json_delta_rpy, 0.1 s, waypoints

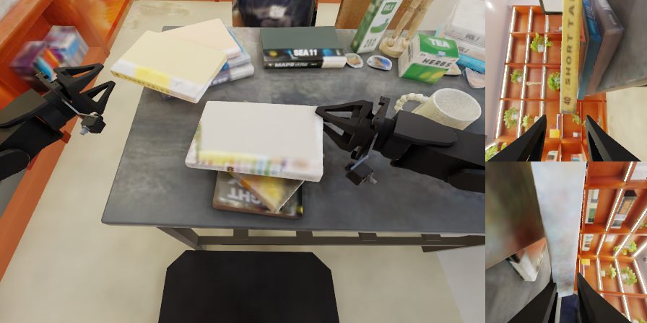R 480 -116 77, 47 88 -11, 6 9 99, 20. L 585 324 68, 81 -59 1, 1 -1 -100, 42. Base. Camera 216 26 387, 47 0 -88, 1 -100 0

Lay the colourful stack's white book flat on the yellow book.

{"right": {"position": {"x": -3.8, "y": -0.4, "z": -5.7}, "rotation": {"roll": 0.5, "pitch": -0.4, "yaw": 0.0}, "grip": 0.00}, "left": {"position": {"x": -0.4, "y": -0.7, "z": 1.0}, "rotation": {"roll": -0.5, "pitch": -0.3, "yaw": -0.1}}}
